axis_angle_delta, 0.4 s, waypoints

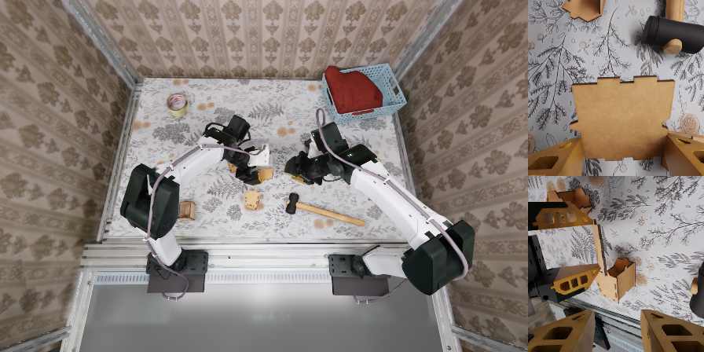R 271 -65 164, 8 60 -80, -23 -77 -60, 28. L 300 32 91, -15 -61 -78, -99 8 13, 52. Camera 23 21 850, 33 0 -94, 2 -100 1

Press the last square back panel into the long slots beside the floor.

right position: 0.2 1.9 1.7; rotation: 0.74 -0.59 0.32 7.8
left position: -1.3 -1.0 3.1; rotation: -0.74 -0.50 -0.45 10.0; gripper: 4.1
